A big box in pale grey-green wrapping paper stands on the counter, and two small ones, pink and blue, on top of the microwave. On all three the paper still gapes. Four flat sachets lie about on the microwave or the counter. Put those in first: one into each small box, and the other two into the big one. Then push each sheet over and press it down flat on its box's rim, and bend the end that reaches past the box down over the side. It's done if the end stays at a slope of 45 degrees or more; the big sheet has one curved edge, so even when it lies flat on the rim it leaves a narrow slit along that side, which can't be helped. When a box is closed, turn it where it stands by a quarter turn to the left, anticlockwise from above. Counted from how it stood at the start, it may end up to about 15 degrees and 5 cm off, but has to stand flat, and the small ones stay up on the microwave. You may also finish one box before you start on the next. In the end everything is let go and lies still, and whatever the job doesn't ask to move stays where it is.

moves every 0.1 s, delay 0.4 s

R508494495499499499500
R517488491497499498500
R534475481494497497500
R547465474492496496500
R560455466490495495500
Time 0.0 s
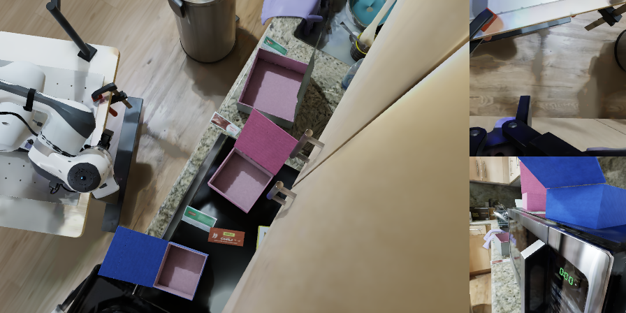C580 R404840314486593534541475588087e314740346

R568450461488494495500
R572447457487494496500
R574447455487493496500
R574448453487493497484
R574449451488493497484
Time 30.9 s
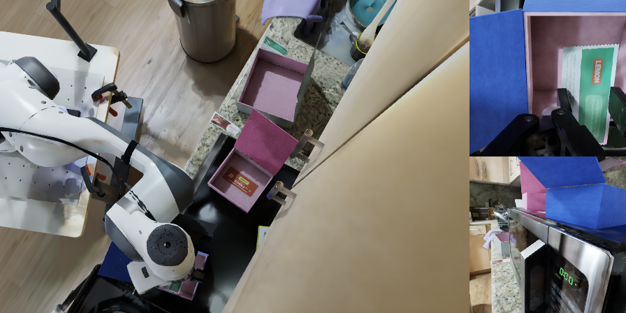C580 R464786230493598480594500467035e382741323

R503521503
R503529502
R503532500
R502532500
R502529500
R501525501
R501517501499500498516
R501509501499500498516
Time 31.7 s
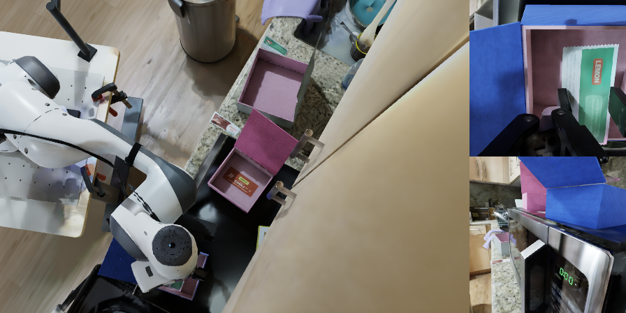C580 R465793230491598481594502467035e382741323

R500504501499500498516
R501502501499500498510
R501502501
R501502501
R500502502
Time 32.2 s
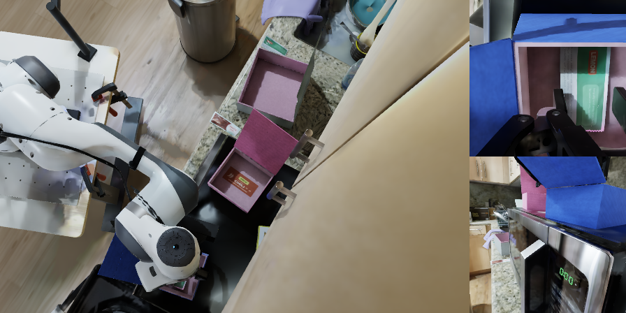C580 R465800230491598481594502466045e382741323

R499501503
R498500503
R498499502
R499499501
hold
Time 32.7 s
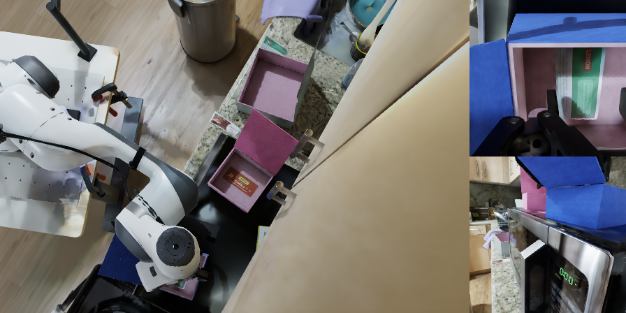C580 R465800230492598481594501466051e382740324

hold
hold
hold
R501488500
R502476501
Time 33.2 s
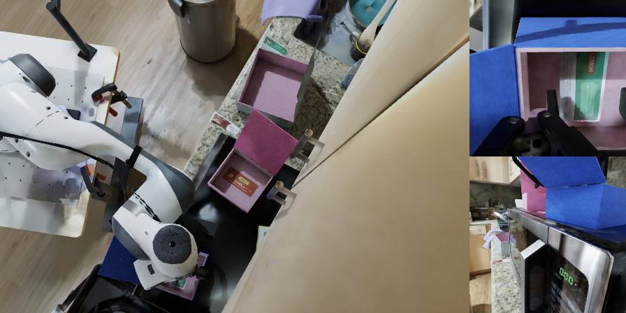C580 R465800231493598481594500466051e380740324

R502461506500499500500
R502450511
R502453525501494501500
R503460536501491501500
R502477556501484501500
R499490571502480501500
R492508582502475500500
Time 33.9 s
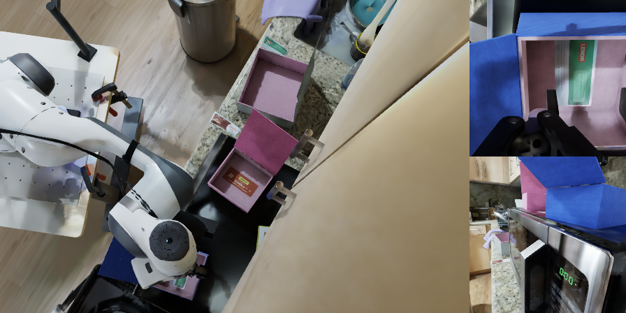C580 R466791232494598480594498467051e379739325

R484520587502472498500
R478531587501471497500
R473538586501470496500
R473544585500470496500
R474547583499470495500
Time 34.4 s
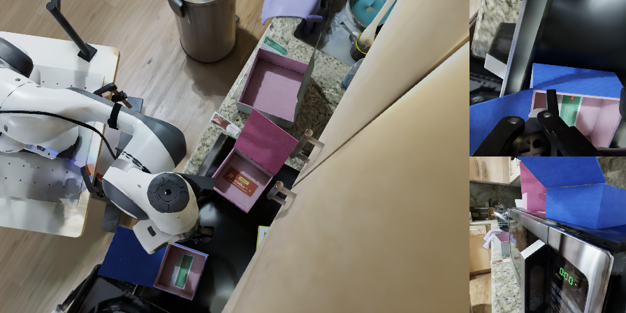C580 R470784253499598478599498484051e369735330

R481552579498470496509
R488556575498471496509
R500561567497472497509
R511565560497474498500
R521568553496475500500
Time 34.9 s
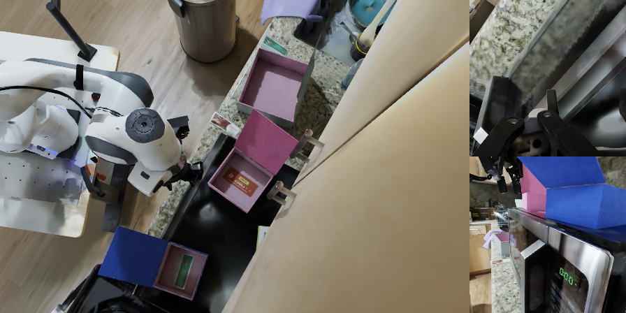C580 R466797286510597479598494517052e345732336

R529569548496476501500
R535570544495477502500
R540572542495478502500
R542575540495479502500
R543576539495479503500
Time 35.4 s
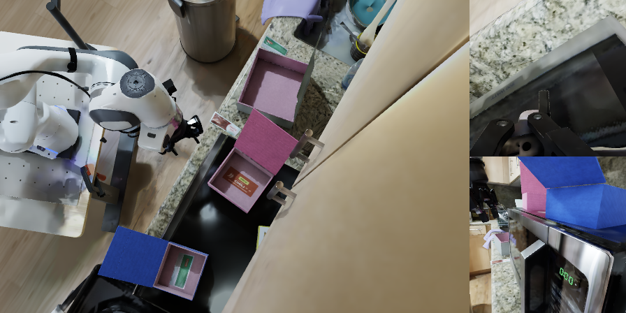C580 R468820313521596479587492548062e339733337

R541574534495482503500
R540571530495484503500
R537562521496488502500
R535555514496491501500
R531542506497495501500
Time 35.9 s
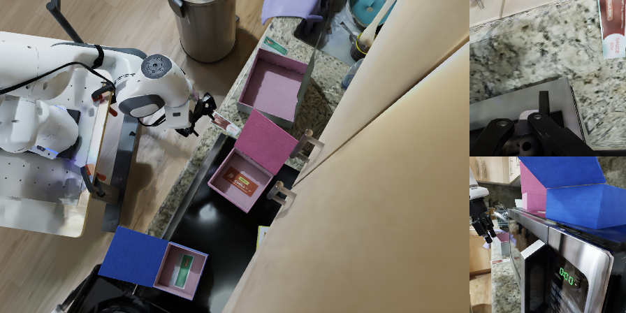C580 R479847333527594480571495570062e357732339

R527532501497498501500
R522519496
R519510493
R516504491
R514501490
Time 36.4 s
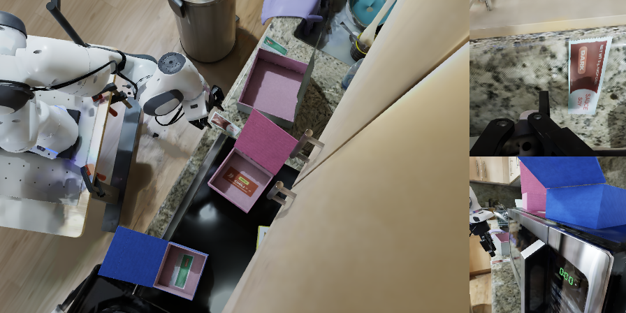C580 R486868343528594482558499581062e377736343

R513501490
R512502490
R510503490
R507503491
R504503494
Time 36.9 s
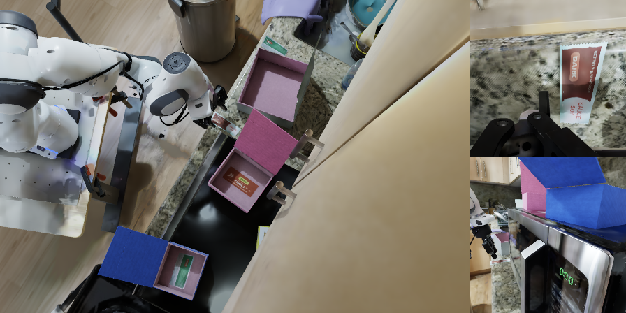C580 R489871344528594481557499582062e382738344

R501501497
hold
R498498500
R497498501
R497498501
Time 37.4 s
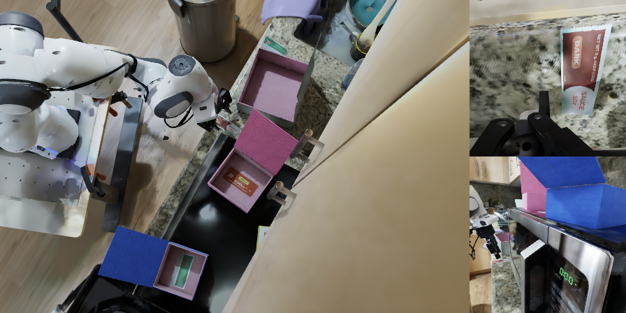C580 R492872342528594480559500581062e384739344

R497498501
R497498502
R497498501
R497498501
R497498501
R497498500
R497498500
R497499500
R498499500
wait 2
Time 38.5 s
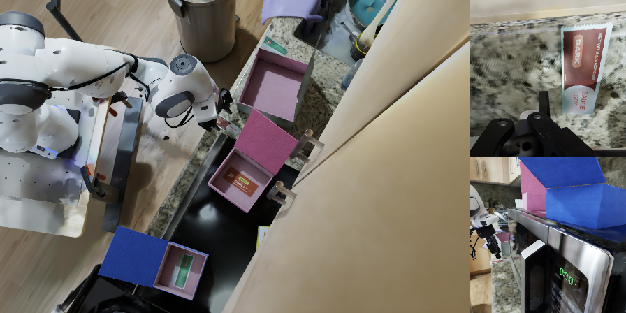C580 R492872342527594479559501581062e385740344

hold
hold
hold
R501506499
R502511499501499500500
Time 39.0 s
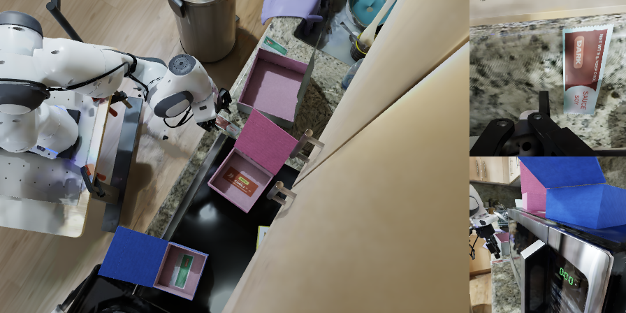C580 R491871342528594479559501581062e384739344

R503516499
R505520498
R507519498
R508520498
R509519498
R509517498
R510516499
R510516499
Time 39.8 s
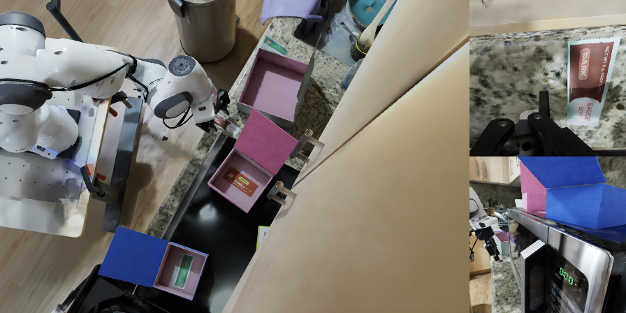C580 R490874342526594479558502581062e385740344

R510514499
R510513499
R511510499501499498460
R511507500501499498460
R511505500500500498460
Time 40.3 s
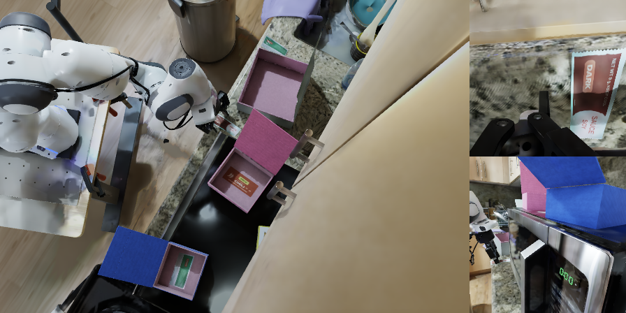C580 R489878342526594480558502581062e387741344

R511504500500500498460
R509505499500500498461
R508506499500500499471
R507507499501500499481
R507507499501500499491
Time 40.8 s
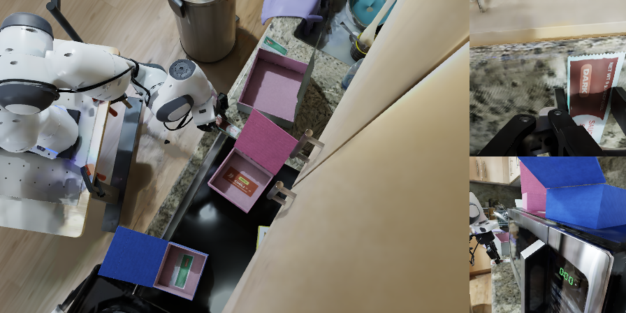C580 R490879342527594480558501581034e388741344

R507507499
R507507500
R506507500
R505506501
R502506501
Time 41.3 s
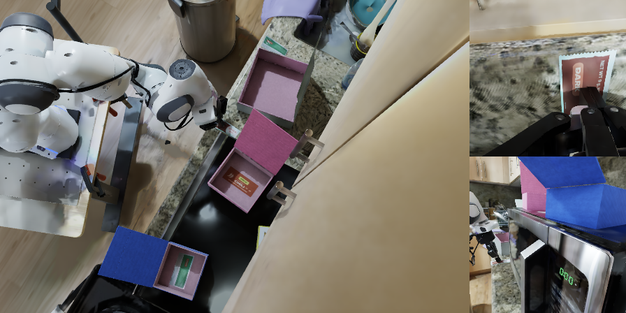C580 R490878341527594480558501581000e388741344

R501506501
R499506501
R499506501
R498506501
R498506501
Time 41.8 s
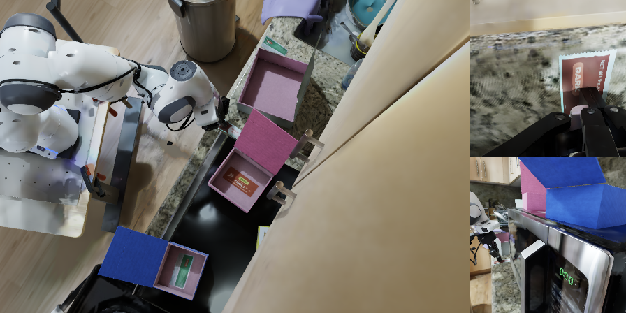C580 R492878341529594480558500581000e389742344

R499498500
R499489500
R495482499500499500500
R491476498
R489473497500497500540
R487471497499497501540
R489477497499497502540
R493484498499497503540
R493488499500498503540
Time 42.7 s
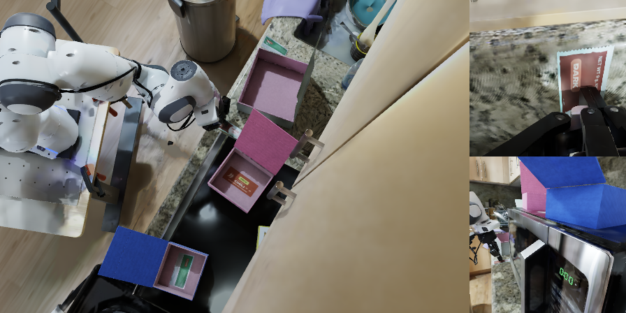C580 R493877341529594480558499581001e389742344

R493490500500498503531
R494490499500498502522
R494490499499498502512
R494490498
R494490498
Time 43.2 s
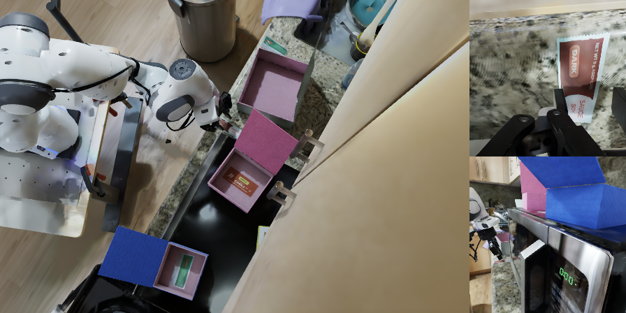C580 R493874341530594481557499582045e387740344

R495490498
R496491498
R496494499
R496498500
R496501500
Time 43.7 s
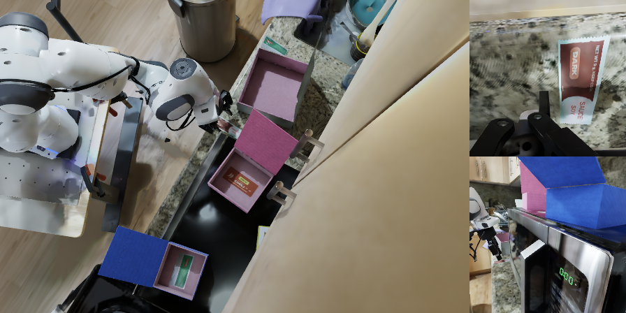C580 R492873341529594480556500583061e386740344

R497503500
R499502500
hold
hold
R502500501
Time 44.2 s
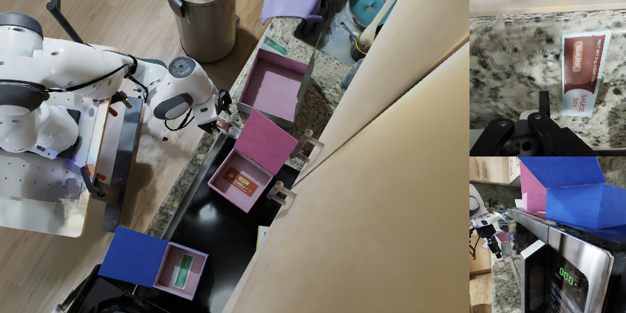C580 R492871341528594480556501583061e384739343

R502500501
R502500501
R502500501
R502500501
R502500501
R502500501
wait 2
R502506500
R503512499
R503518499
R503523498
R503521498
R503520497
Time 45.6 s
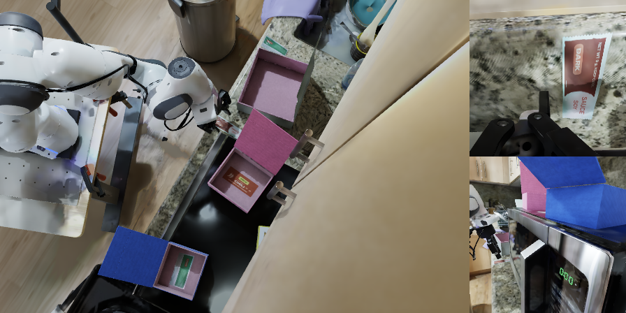C580 R491871341528594481556500583061e384739343

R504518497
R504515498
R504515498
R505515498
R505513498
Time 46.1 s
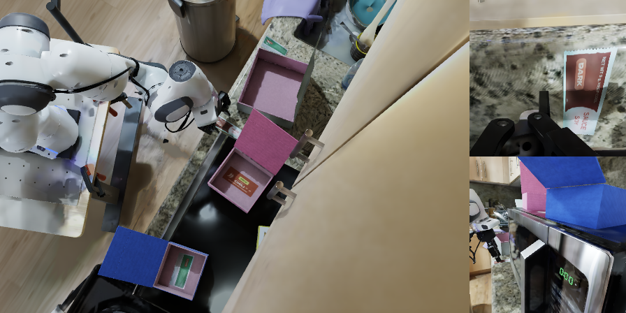C580 R491876341528594482555500584061e387741343

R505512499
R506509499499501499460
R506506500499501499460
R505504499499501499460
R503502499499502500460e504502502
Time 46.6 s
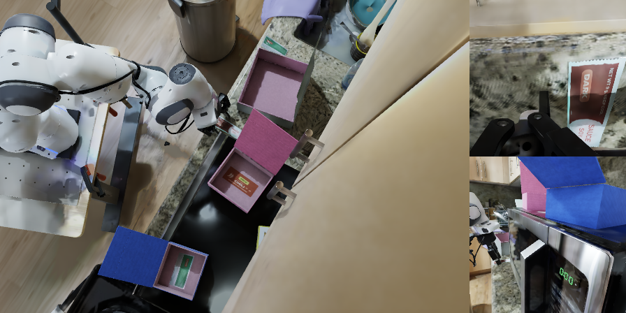C580 R491879341528594482555500584061e389742343

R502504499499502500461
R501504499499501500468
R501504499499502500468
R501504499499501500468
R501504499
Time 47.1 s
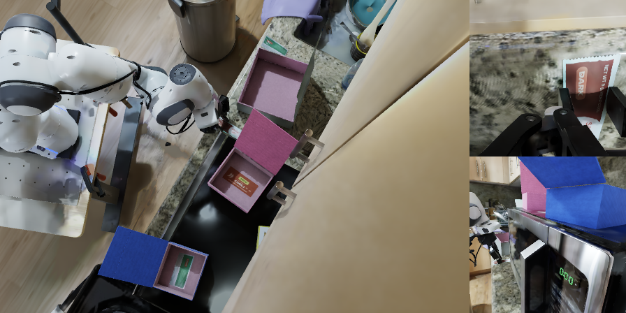C580 R492879341529594482555499584032e389742343

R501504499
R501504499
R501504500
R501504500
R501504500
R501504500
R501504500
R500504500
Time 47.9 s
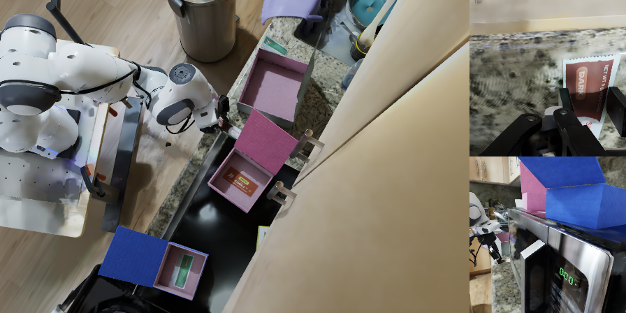C580 R492879340529594481555499583032e389742344

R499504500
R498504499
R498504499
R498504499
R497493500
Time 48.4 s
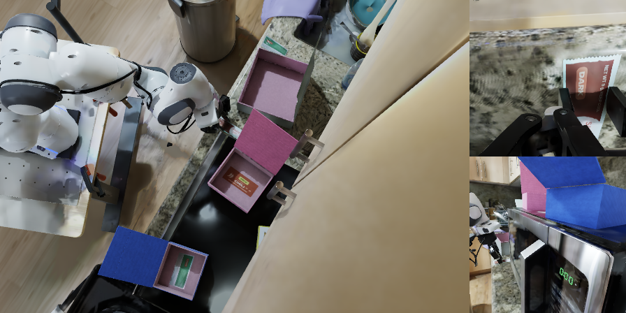C580 R492879341529594481556500583032e390742344

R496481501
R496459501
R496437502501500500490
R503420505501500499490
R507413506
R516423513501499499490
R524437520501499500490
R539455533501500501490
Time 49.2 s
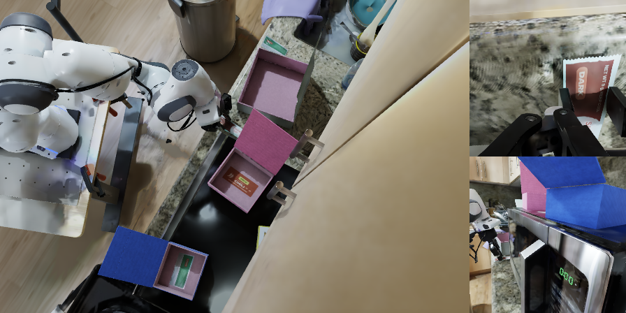C580 R494873341528594480557500582032e387741344

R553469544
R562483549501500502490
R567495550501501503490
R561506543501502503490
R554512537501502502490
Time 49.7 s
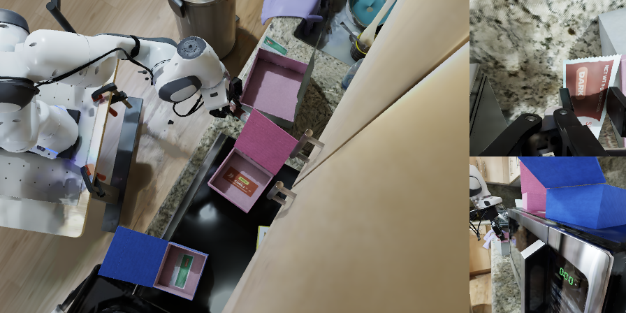C580 R503850347530593480559498581032e380738345

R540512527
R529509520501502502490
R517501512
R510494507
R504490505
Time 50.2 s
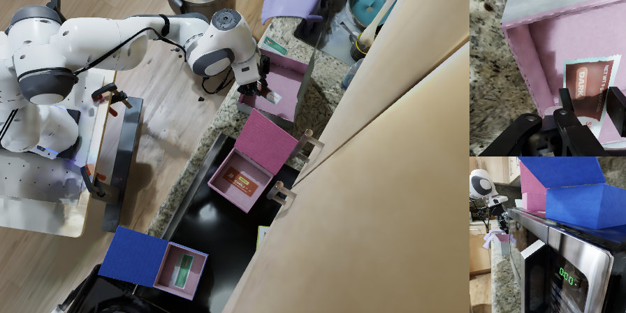C580 R523850362529593478559500580032e395746350

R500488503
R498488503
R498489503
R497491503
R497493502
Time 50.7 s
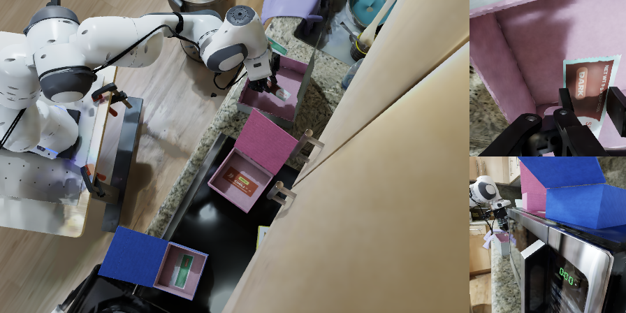C580 R530854365528593477560502580032e403752353

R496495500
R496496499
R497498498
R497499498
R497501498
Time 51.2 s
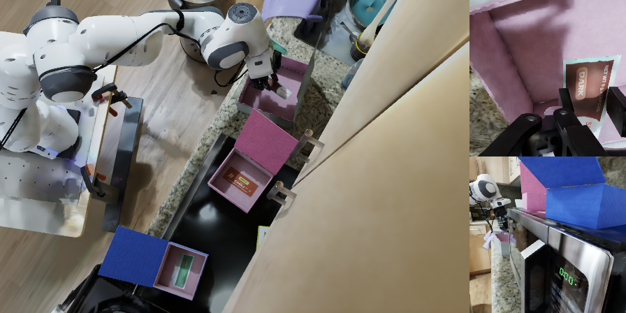C580 R530852366527594478562500579032e403752353

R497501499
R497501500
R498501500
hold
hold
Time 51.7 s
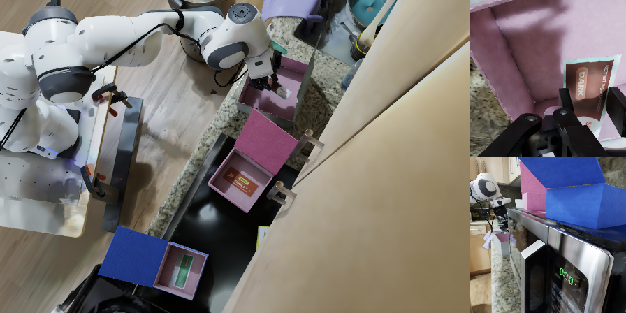C580 R530851365527594479561501579032e402752353

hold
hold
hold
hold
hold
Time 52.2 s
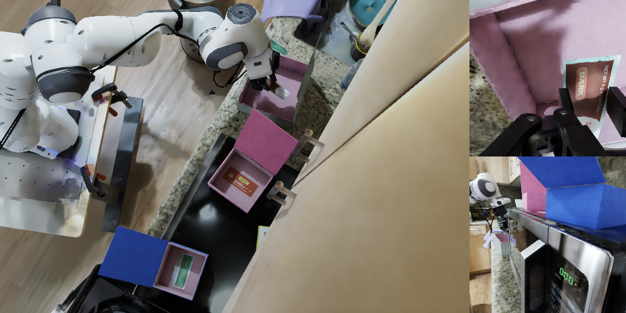C580 R529852365527594479561501579032e402751352

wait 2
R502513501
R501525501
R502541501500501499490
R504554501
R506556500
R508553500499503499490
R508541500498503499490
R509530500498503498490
